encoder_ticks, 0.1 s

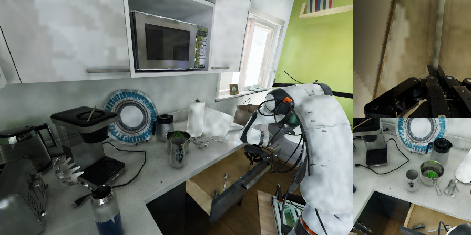R joints -49 30 -19 -127 22 155 17, 185 -515 -140, 0 -2 -100, 97 -22 0, 6. Camera 321 528 565, 41 -84 -36, -90 -44 1
1490,2388,1836,609,2300,3807,2241,6

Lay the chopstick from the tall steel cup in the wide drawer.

1478,2408,1852,625,2304,3806,2237,20
